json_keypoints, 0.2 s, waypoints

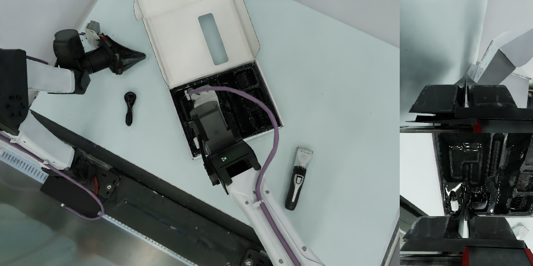R 252 32 78, 34 36 -87, 74 -67 1, 4. L 378 329 43, 83 -41 -37, 36 -10 93, 0. Camera 148 3 757, 14 8 -99, 46 -89 0
{"right": {"points": [211.5, -12.1, 182.4, 243.5, 39.8, 78.3, 261.4, 23.6, 78.6]}, "left": {"points": [278.3, 378.1, 87.7, 382.0, 328.1, 52.2, 374.7, 330.2, 33.7]}}

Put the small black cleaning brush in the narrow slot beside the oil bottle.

{"right": {"points": [213.6, -8.9, 200.4, 251.2, 43.5, 98.7, 265.7, 29.7, 99.0]}, "left": {"points": [285.1, 385.3, 90.1, 389.9, 334.1, 60.4, 383.8, 336.5, 41.5]}}
